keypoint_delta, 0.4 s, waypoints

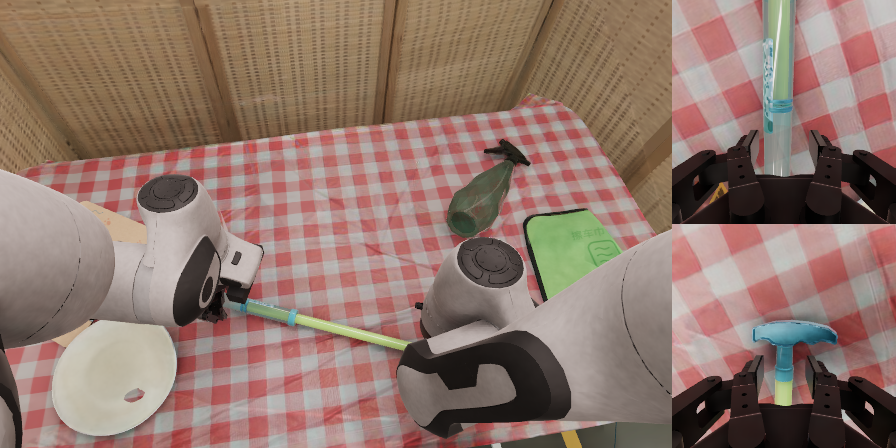R 167 739 214, 0 100 0, -23 0 -97, 38. L -197 741 302, 0 100 -1, -23 -1 -97, 46. Camera 777, 1 85 53, 100 -1 0

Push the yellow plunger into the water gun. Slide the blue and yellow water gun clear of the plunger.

R500512500499499497501500505 L501512501500501504498501495
